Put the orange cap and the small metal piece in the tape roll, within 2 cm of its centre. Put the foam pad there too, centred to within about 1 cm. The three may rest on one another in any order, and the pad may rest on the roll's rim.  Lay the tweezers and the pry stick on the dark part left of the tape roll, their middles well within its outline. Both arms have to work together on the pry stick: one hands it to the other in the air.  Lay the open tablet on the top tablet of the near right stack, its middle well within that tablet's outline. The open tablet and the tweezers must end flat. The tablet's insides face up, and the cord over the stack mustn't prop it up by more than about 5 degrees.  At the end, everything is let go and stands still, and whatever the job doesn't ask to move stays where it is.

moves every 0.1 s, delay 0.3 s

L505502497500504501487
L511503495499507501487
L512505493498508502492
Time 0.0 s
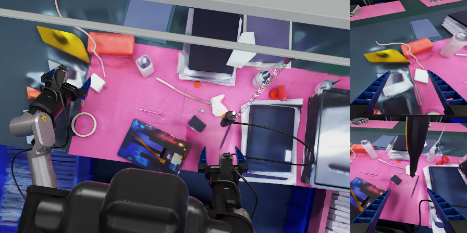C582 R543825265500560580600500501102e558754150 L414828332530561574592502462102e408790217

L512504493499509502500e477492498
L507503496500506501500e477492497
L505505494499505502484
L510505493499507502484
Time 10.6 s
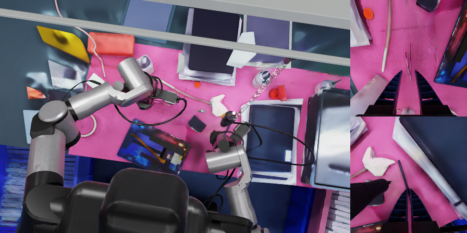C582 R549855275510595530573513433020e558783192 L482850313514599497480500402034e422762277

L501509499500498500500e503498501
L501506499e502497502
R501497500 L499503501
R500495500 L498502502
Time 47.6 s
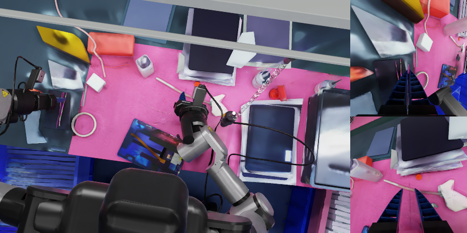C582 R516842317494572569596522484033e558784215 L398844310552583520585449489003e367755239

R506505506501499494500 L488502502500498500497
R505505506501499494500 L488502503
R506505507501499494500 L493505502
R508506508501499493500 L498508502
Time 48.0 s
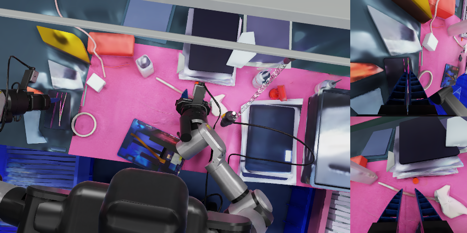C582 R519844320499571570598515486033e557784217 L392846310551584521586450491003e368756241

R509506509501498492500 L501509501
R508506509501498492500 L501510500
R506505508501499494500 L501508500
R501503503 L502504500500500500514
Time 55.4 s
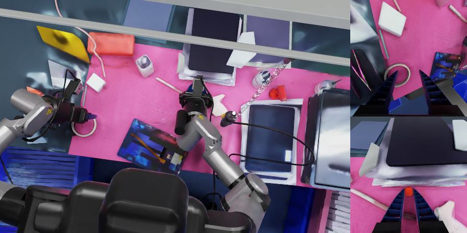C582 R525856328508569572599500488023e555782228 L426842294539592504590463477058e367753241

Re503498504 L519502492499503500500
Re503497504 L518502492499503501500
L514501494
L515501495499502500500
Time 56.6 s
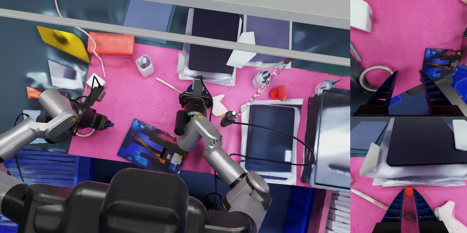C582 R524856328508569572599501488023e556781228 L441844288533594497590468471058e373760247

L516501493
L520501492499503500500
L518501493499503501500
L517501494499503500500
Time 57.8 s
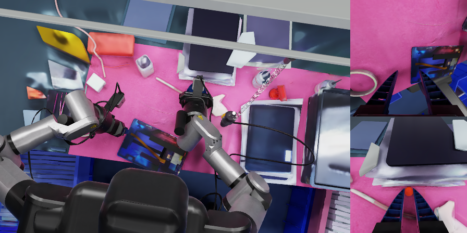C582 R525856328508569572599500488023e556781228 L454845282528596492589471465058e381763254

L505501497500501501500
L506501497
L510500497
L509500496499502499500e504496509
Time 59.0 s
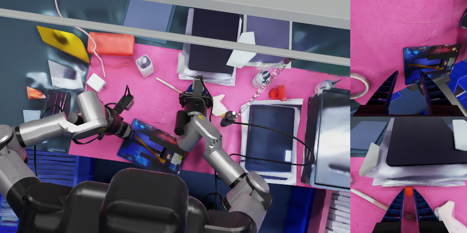C582 R525856328508569572599500488023e556781229 L459845280525596490588473462058e385762261

L503500499
L502500499
L503500499
L503500499
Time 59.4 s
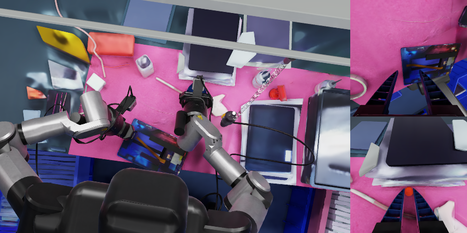C582 R525856328508569572599500488023e556781229 L460845279525596489588473461058e386762262

L502500499
L502500499
L502500499
hold
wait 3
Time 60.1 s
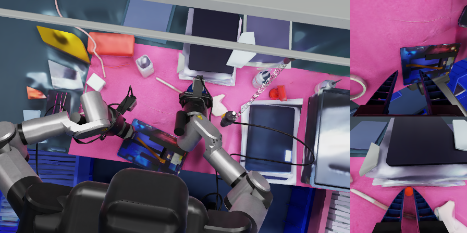C582 R524856328508569572599500488023e557781229 L461845279525596489588472461058e386762262

R499496496
R499492492
R497490489
R497490488
R497491489
R497494488
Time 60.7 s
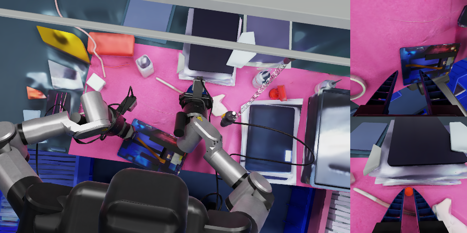C582 R524853326508569572599500488023e558781228 L461845279525596489588472461058e386762262

R497497486
R496499484
R497499484
R497499484
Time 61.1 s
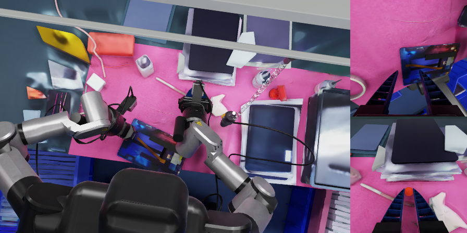C582 R523850321508569572599500488023e560781224 L461845279525596489588472461058e386762262

R497498485
R496498484
R497499489
R498500489
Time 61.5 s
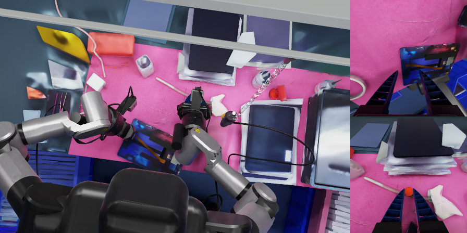C582 R523849316508569572599500488023e561782220 L461845279525596489588472461058e386762262

R499499487
R499500484
R499500484
R499500484
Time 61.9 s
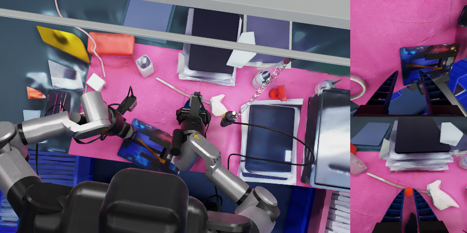C582 R522849311508569572599500488023e562782216 L461845279525596489588472461058e386762262

R498500484
R498500483
R499500489e497502489
R500501489e498502488
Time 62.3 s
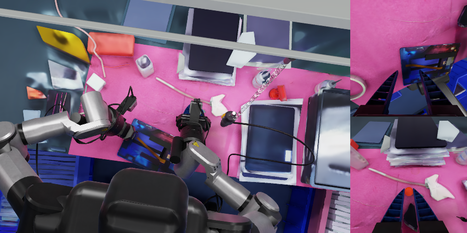C582 R522849305508569572599500488023e563782212 L461845279525596489588472461058e386762262

R502501488
R503502485
R503503485
R502502485
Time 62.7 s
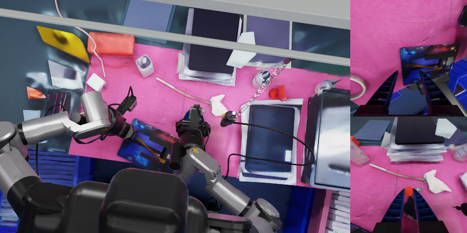C582 R522849300508569572599500488023e564782207 L461845279525596489588472461058e386762262

R502502484
R502502485
R502506488
R502508492
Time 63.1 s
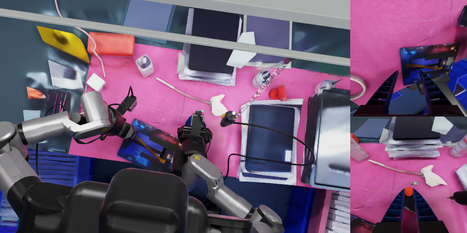C582 R523849295508569572599500488023e565782203 L461845279525596489588472461058e386762262

R503510492
R502509493
R501506494
R500503497499500500514
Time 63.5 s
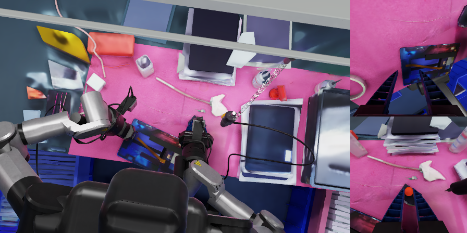C582 R524852291508569572599501488023e566781200 L461845279525596489588472461058e386762262

R500501499500500500514
R500500500500500500512
hold
hold
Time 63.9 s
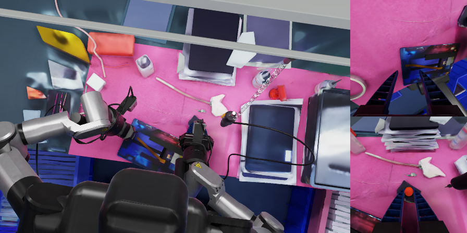C582 R525854290508570571599500488034e566781199 L461845279525596489588472461058e386762262

hold
hold
R500493499
R500488498
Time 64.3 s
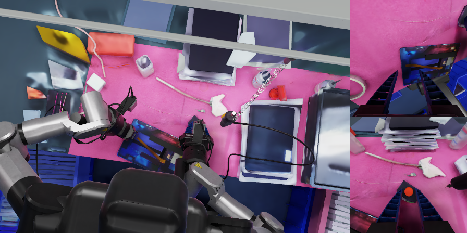C582 R525854290508570571599500488035e566781199 L461845279525596489588472461058e386762262

R500488498
R500488497
R500487497
R500486497
R501491498
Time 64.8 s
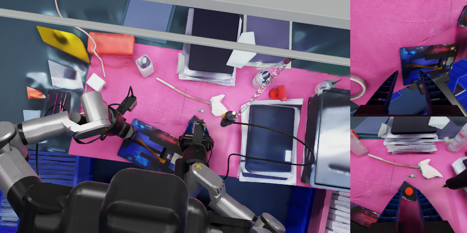C582 R524849289508570571599500488035e567780198 L461845279525596489588472461058e386762262

R501497499
hold
hold
hold
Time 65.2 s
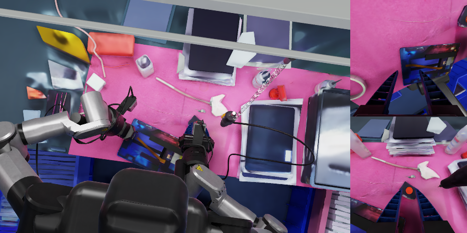C582 R524845288508570571599501488035e569779197 L461845279525596489588472461058e386762262

R500500494500501505500 L500504501
R499500488499502510500 L500508501
R499500486499502511500 L499509501
R498498487500502511500 L499510501
R498498486499502512500 L500510501501501500500
R498499486499502512500 L500510501
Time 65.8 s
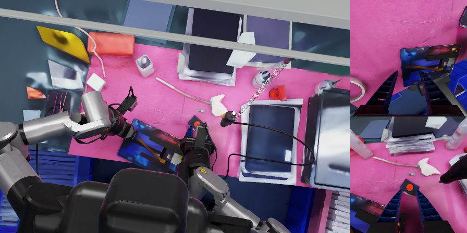C582 R524845284502571571598511486035e571777193 L461848279525596489588472461058e387763262

R498497487500502512500 L499508500
R496497486500502513500 L499506500
R496497486500502513500 L499505500
R496496486500502512500 L503503499
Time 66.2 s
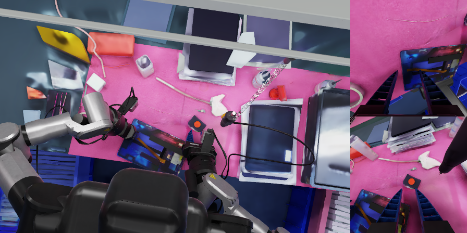C582 R522844279491570570594529484035e576772188 L461851280525596489587472460058e388764261

R496496486500502513500 L505501497
R495495487500501513500 L507500496
R497497487501501512500 L507500497
R497497486501501512500e498489479 L507500497500501501500
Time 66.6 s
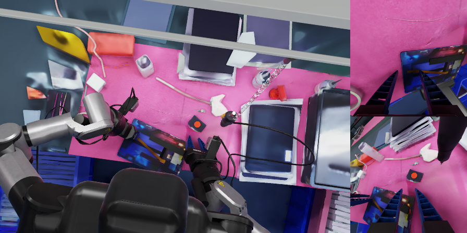C582 R519842274479567571587546481035e579767181 L462852279526596489587472460058e389765261

R498498484500501512500 L507500497e506499506
R500499491500501507500 L506500498e504498505
R501501491501501506505 L506500498499501499500
R498499488501500509505 L507499498
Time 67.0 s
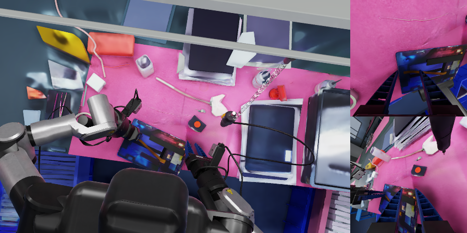C582 R517840269468561572576562482035e579763174 L465852278524596489587474459058e390766262

R499500483500501511500 L509499497500502499500
R501500488501501508500 L507500498
R502502488501501507500 L506500498
R501502487501501508500 L506500498499501500500
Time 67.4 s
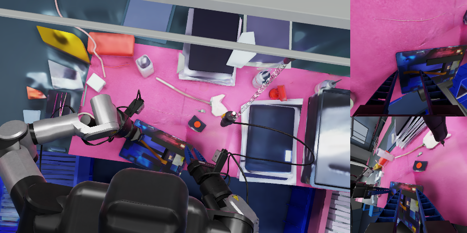C582 R516839264461556573569571483040e577760168 L467852278525596489587473458059e392766263

R502503485501501509500 L507499498
R502503485501501509500 L507499498500502500500
R503503488500501506500 L506500498
R503503488500501505500 L505500498
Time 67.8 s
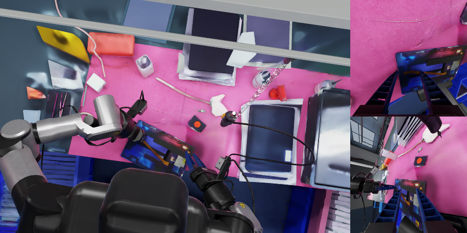C582 R516839259455549574560579485040e573759163 L469852277524596488586473457059e394766264

R502503487501501506500 L505500498
R503505485501501506500 L505500498499501500500
R503505486500501506500 L505500498e503497505
R503505486500501506500 L505499498500501499500
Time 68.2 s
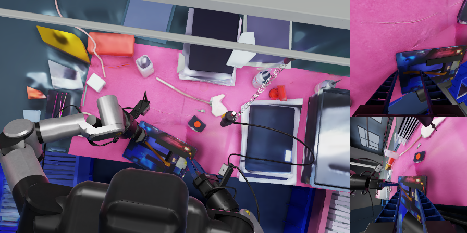C582 R517840254451544575552584485040e570758160 L471852277524596488585473455059e395767265

R502504486501501506500 L505499498
R503505486501501506500 L504500499500501500500
R503506486501502506500 L504500499
R503506486501502505500 L505499498
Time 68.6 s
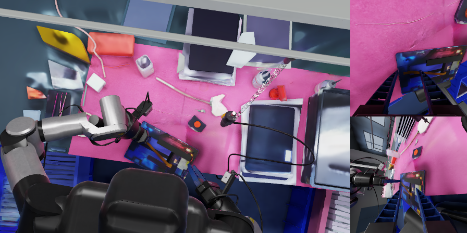C582 R517841248448538576544588486040e566759158 L473852276524596488585473454059e397766266

R502505486500502505500 L504500498500501500500
R502505486500502506500 L504500498
R502506486501501506500 L505500498
R502506488501501505500 L505500499499501499500
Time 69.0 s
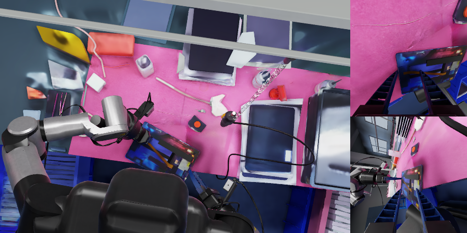C582 R518843243447533578537592486040e563761157 L474852276524596488584473454059e398767266

R501506489501502504500 L502497500
R499506488501502505500 L499493502
R499506487500502506500 L497491504
R499506487500502506500 L492493507
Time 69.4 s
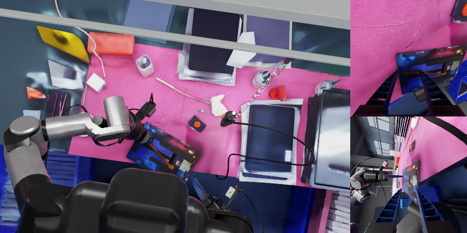C582 R519845237446528579530595487040e561763158 L475852276524596486584473453059e399767267

R499506487501502505500 L492493507
R499507487501502505500 L492493506e495489507
R499506488501502505500 L493494506e495489507
R497507490501501505500 L492493509
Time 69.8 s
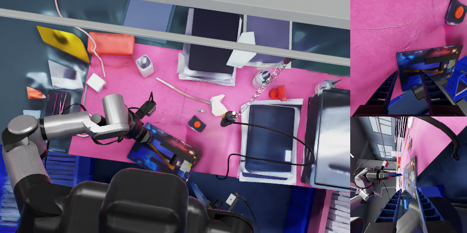C582 R519847232446523581522597487040e558767160 L475849276525596486583471452059e398765268

R495508491501501505500 L492491512
R495508492501501505500 L491490515
R495507492500501504500 L491491514
R495507493500501504500 L491492513
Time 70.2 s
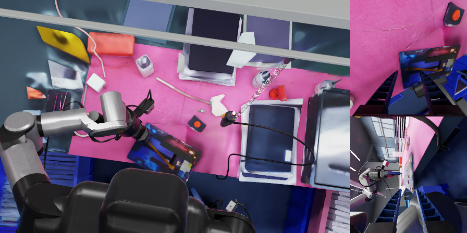C582 R519849227446518583515598489040e555771164 L474846278525596486583471452059e396762270

R495506493501501504500 L492493512
R496506495501501504500 L492493512
R497505497 L493495509e497488507
R497503499 L493496509e497487507
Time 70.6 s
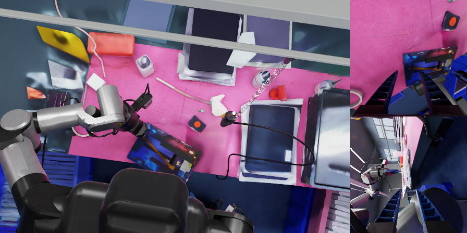C582 R517851223447514584509599490040e551777170 L472843282525596486583471452059e396759271

R498501499 L492496509
R499500500 L493495509
L494496508
L494496508
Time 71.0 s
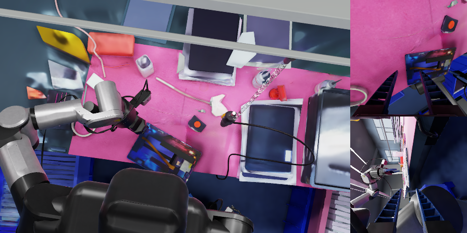C582 R517853223448513584507599489040e550780175 L471841285525596486583471452059e395756273

L493496507
L494496507
L494497507
L494497507e498490505
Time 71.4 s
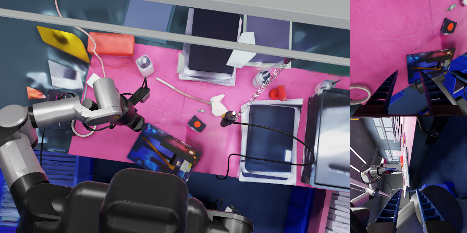C582 R516852223447513584507599489040e550780175 L470839286525596486583471452059e395755274

L493497507e498490505
L494497508
L494497507
L494496507
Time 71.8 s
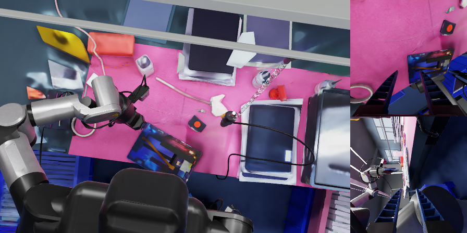C582 R516852223447513584507599489040e550780175 L470838288525596486583471452059e394753275

L494496507
L494496507
L494498505
L495499504
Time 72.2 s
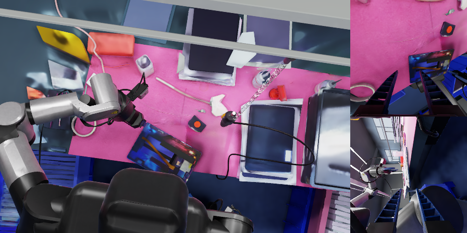C582 R516852223447513584507599489040e550780175 L469836289525596486583471452059e394752275

L496500503
L496500503
L496500503
L496499503
L498499502
hold
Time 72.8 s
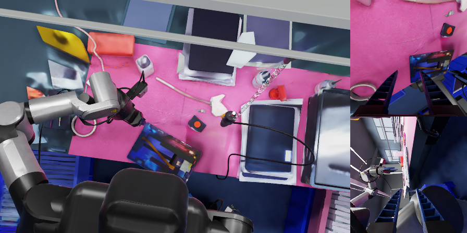C582 R516852223447513584507599489040e550780175 L468836290525596486583472452059e394751275

hold
hold
R497501503 L506501501502502500494
R495501507 L511503502503503500494
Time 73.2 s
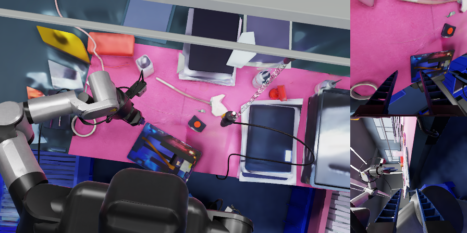C582 R516852223447513584507599489040e550780175 L468836291524596486583472453059e394751275

R492501509 L517503500503504499500
R492502509e501498496 L518503500503504498500
R492501509e501498496 L519503500503504498500
R493501507e501498496 L515503499503503499500
R496501505 L516502499503503499489
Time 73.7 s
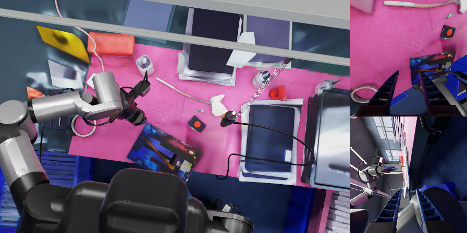C582 R514853226447513584507599490040e549781176 L471837292524597490581474448054e397752276

R497501504 L517503500503503498489
R496500506e502498496 L519503500503504498493
R496500506 L518503500503504499500
R496500504 L520502500503504499500
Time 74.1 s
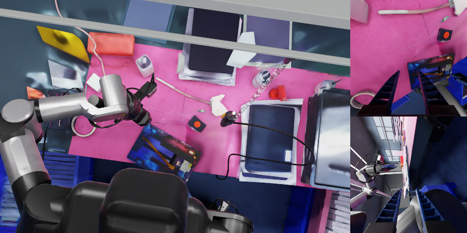C582 R513854228447512584507599490040e549781176 L477838293525597494579476444044e400753277

R497501504 L519503500503504498500
R496501504 L519503499503504498500
R496501504 L515503499503504499500
R496500505 L516502499503504499492
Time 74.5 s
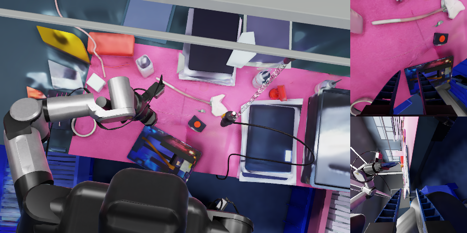C582 R511854230447512584507599490040e549781176 L482839294526597497576478439043e405755278

R496500505 L517503500503504498492
R496500505 L519503499503504498495
R496501504 L519503499503504499500
R496501505 L520502499503504498500
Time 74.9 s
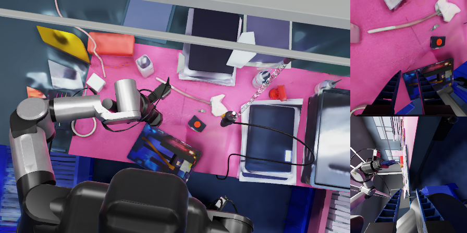C582 R510854232447512584507599490040e549781176 L487840295527596500573480435036e408756279

R495501506 L519502500503504498500
R495500506 L518503500503504499500
R496500504 L516502499503504499500
R496500504 L516502498503504498500
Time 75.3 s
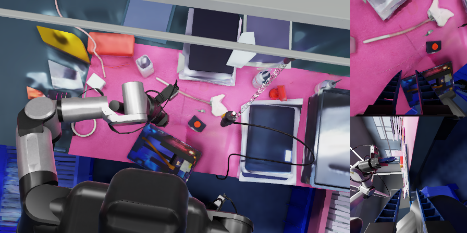C582 R509854233447513584507599490040e549781176 L493841296528596504570482431036e413757279

R496501504 L517503499503504498500
R495500506 L519503499503504499500
R495500506e503499500 L519503499503504499500
R495500505 L519502499504504498500
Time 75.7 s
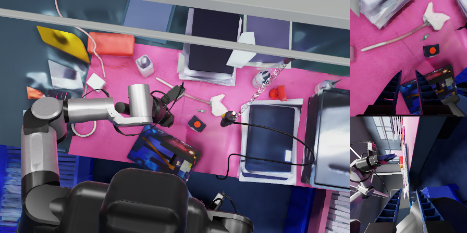C582 R508855235447512584507599490040e549781176 L498842297529595507567485427036e417758279

R495501503 L518503499504504498500
R496501505 L519503499503504499500
R497500505 L516502499502504499500
R498499503500500500460 L517501499503504498500e511507496
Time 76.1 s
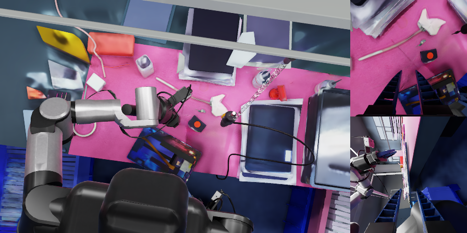C582 R507855237447512584507599490040e549781177 L504844299531594511563488423036e421760279

R499500501500500500460 L517502499503504499500e511508495
R499500499499500500474 L519503497502504499500
R499501499499500500490 L518503498503503498500
R500502499499500500490 L519502499504504498500
